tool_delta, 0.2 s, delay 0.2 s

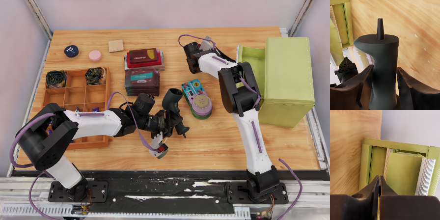R 262 860 689, 86 26 45, 24 -97 9, 2. L 14 861 424, 81 58 1, -58 81 -11, 35. Camera 936, -3 88 48, 100 3 0

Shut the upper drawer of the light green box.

R475548540494503515501 L500500500500500500465
